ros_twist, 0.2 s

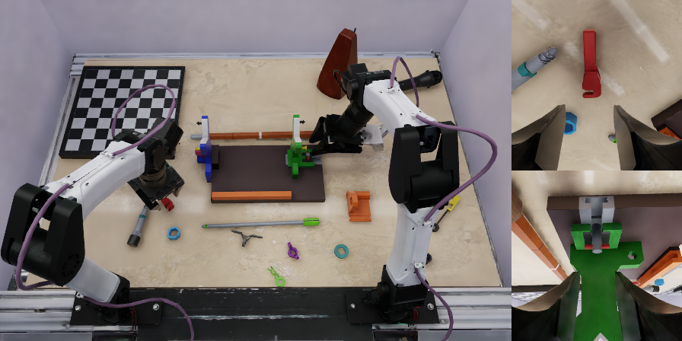R 377 -159 77, -4 31 -95, -100 -2 4, 35. L 245 215 60, 17 20 -97, 69 -73 -3, 46. Camera -165 -13 957, 48 1 -88, 0 -100 -1

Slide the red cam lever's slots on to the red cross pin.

right_twist: {linear: {x: 0.000, y: 0.000, z: 0.000}, angular: {x: 0.00, y: 0.00, z: 0.00}}
right_gripper: {position: 0.034}
left_twist: {linear: {x: 0.003, y: 0.007, z: -0.051}, angular: {x: 0.02, y: -0.01, z: 0.04}}
left_gripper: {position: 0.047}
